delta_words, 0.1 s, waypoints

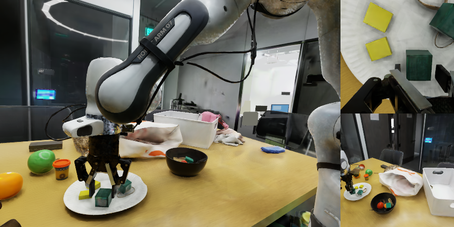R -159 284 425, 0 100 0, 100 0 1, 55. Camera 320, 1 13 99, 100 -7 0

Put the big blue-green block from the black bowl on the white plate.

R left 9 up 15 cw 1 close 1
